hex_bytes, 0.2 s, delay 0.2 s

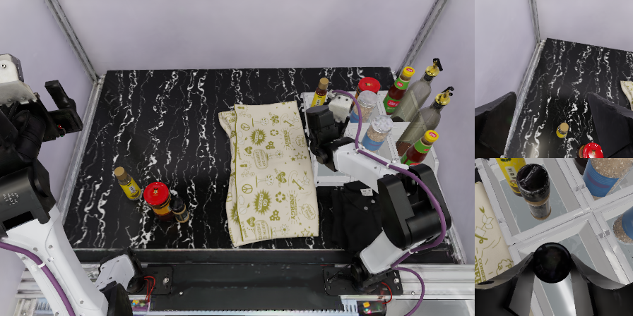R 253 846 591, 35 50 79, 92 -1 -40, 40. L -372 491 409, -21 20 96, 98 -1 21, 86. Camera 953, -2 86 51, 100 2 0

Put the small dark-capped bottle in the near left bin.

7AC800827800800800FFF800800800800800800000
